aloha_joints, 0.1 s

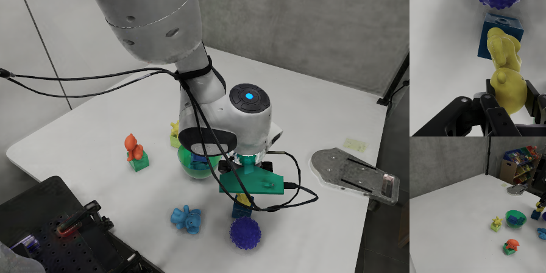R joints -22 32 9 -129 32 172 -84, 551 -144 138, 24 9 -97, -61 79 -8, 34. Camera 146 -377 718, 53 51 -68, 69 -72 1
[-0.392, 0.554, 0.153, -2.260, 0.555, 2.998, -1.475, 0.39]

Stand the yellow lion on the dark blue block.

[-0.386, 0.567, 0.148, -2.242, 0.553, 2.998, -1.466, 0.00]
